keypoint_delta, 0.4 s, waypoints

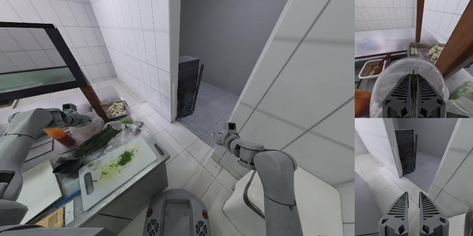R 276 527 428, 6 64 77, 100 0 -7, 37. L -665 538 547, -33 68 65, 89 0 45, 17. Base. Camera 654, 2 67 74, 100 -2 0

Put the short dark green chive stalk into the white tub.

R500500500495500500504500500 L499490499503500502495500498 B500500500
